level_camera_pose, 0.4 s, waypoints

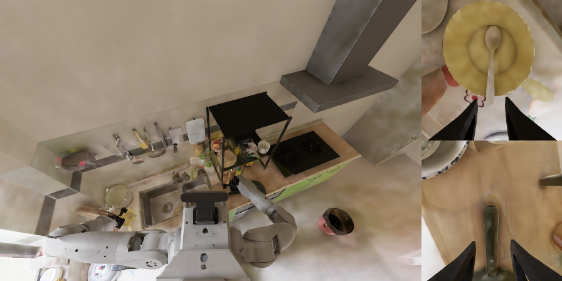R 151 1430 543, -17 98 -1, -12 -1 99, 40. L -776 1411 278, -15 97 19, 91 21 -37, 31. Camera 1540, -2 79 62, 100 3 0
R538857386483598499488499599040 L306853319485597519591521463031

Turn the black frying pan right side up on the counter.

R536881385483598499487499599048 L306853319485597519590521463032
